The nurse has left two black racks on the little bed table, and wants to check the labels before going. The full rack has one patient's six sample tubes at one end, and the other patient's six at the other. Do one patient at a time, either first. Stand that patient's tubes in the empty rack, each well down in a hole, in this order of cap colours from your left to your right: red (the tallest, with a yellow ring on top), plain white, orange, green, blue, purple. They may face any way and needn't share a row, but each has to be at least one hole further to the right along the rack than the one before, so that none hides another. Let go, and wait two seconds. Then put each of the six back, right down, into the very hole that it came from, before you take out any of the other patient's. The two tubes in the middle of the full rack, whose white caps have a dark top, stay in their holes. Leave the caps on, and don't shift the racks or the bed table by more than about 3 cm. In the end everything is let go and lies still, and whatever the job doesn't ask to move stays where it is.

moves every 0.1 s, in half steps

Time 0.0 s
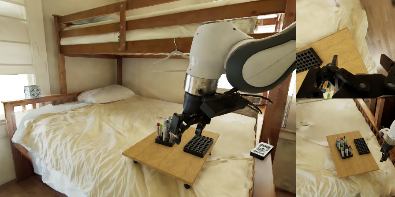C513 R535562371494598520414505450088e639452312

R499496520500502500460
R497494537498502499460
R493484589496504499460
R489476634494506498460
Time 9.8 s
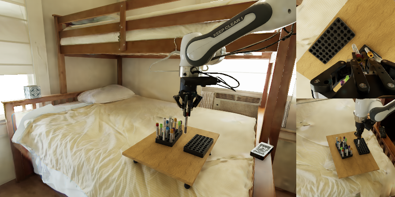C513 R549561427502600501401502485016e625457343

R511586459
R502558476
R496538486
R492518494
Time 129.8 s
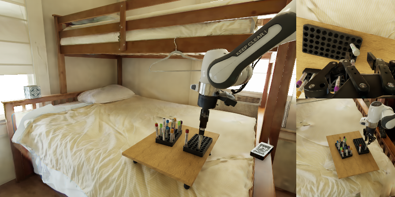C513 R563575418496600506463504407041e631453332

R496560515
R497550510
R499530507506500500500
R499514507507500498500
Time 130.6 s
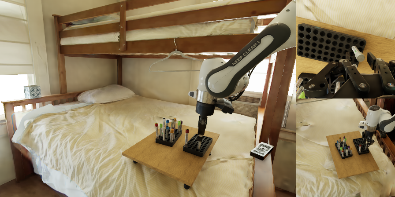C513 R563582419496600506463504407041e629454337

R500502503
R503504500
R503504497
R503502497
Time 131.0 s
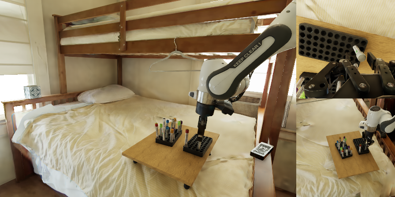C513 R563583419496600508463506407041e629454337

hold
hold
hold
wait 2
R501496498500500500460
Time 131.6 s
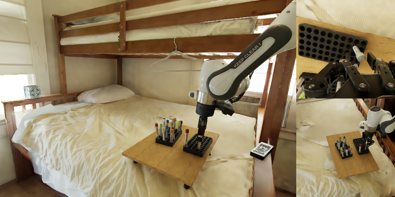C513 R563583419496600508463506407040e629454337

R501496498500500500460
R501496498500500500462
R501496498500500500471
R501496496500500500480
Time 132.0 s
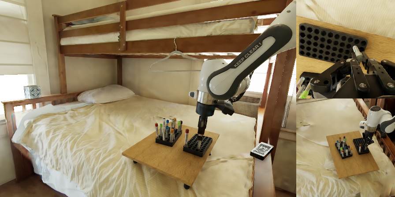C513 R563583419496600509463507407016e629454337

R504498493500500500484
R505486488498500499484
R506472484498500499484
R503438487
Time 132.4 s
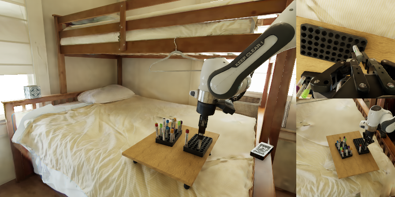C513 R563581419496599509463507407016e630454335

R502408488
R484390528497504500490
R463382568496506502490
R444400610493516502490
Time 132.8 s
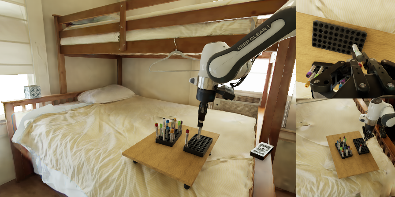C513 R562565423497599512461510409016e632453330

R434422640490530502490
R429448662486544501490
R424468674484554500490
R420478679482562500490
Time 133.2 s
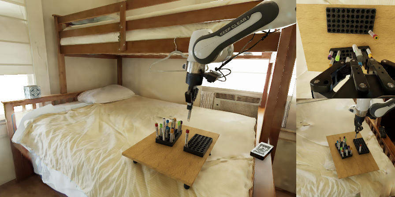C513 R553552442497599511442507419016e627457344

R417480682482568500490
R415490682484570500490
R415502675486568498490
R431512635488550498490
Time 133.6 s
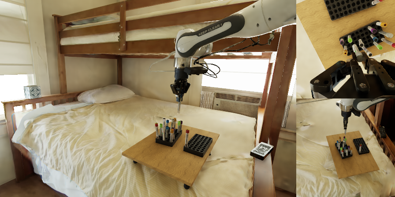C513 R544549463500600504418502443016e618470365

R435542623492548501490
R444568613494550500490
R461608580491546498490
R472640555493540496490
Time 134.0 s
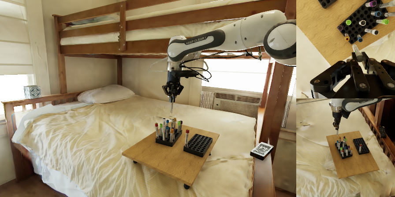C513 R538556477499600502407499464016e610485378

R483640530493526496490
R487622518497516497490
R490586515500508497490
R494560510
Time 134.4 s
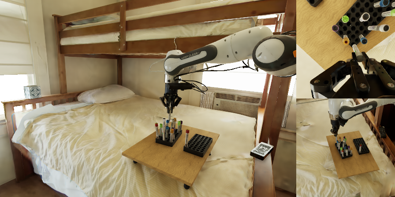C513 R536572479499600499404499473016e607493382

R498538506
R499528507
R500524506
R500524506
R500524506
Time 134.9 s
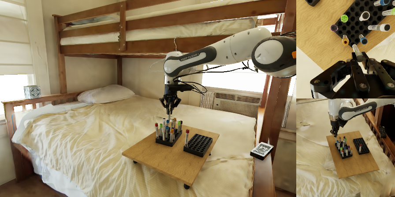C513 R536573479499600500404499473016e607494383

R500524506
R500522506
R499518504
R499510504
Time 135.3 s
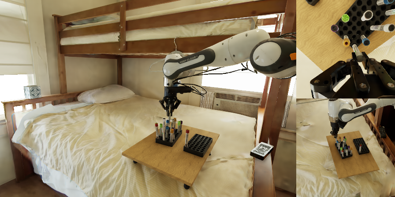C513 R536576479501600500404501473016e606495383

R499502504
R499496504
R499494502
hold
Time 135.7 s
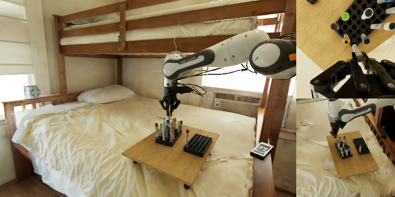C513 R536576480500600501404500473016e606495383

hold
hold
R501502496
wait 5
R501500496
R502502494
R502506494
R501512496
R501518496
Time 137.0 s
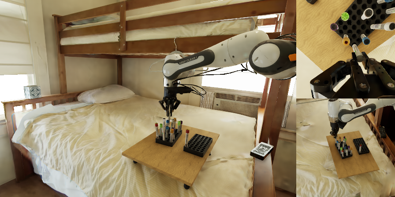C513 R536577480500600500404501473016e606495383

R500524497
R500526497
R501528498
R500524500
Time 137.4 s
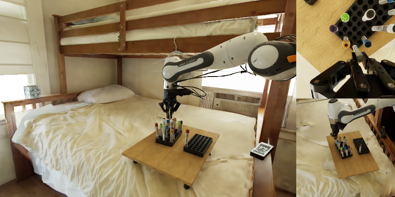C513 R536580479501600499404501473016e605497384

R500520500
R502512501
R502508501
R502506501
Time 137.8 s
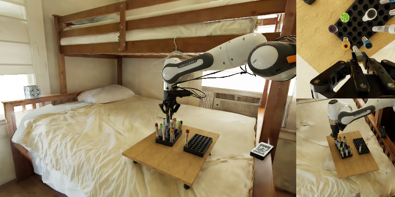C513 R536582479501600499404501473016e605497384

R502506501
R502506501
R502504501
hold
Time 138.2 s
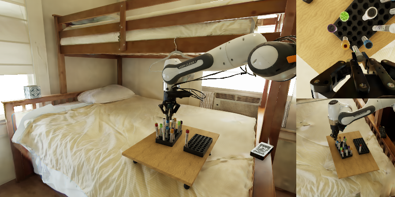C513 R536582480501600500404501473016e605497384

R504498498
R504498498
R504498498
R504498498
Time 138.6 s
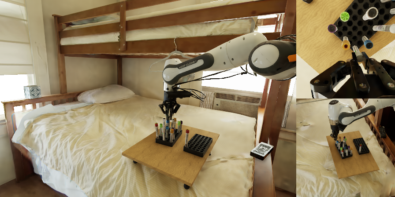C513 R536582479500600500404500473016e606496384

hold
R501498498500500500518
R500498500500498500518
R500498500499498502518
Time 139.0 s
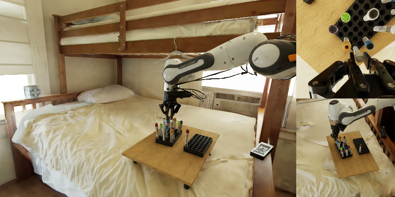C513 R536583479501600500404501473028e606496383

R499496502500498500510
R500478500
R498460499
R500434494
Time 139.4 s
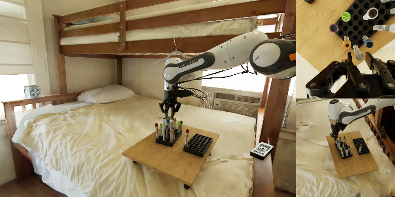C513 R536580480500600501404500473034e606494383

R502416488
R512422445
R520436405
R530464355
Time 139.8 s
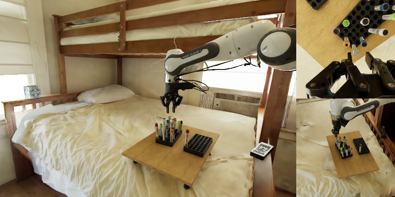C513 R537570475501600502404501472034e609486378

R539484326
R547498307
R557506296
R559510306
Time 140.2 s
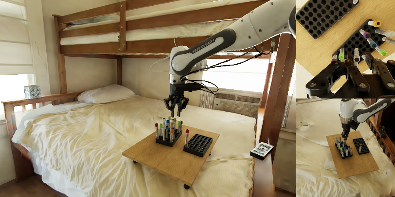C513 R541569451502600501404502471034e616469363

R557508321
R547506354499504504500
R538506380500504506500
R524506418500504506500
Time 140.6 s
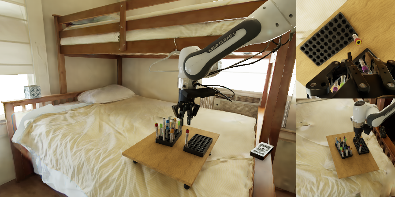C513 R549571429503600500404502471034e623459349

R513506448500504506500
R499500473500504506500
R491496489498504506500
R484492497498504506500
